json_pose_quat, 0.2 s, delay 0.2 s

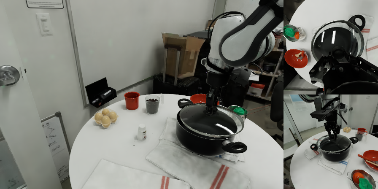R 562 -122 166, -5 1 -100, 2 100 1, 47. Camera 453 513 525, 52 -73 -45, -81 -59 1
{"arm": {"position": [0.562, -0.122, 0.166], "rotation": [0.023, -0.011, -1.000, -0.007], "gripper": 0.047}}

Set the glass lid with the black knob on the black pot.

{"arm": {"position": [0.572, -0.124, 0.157], "rotation": [0.023, -0.008, -1.000, -0.007], "gripper": 0.007}}
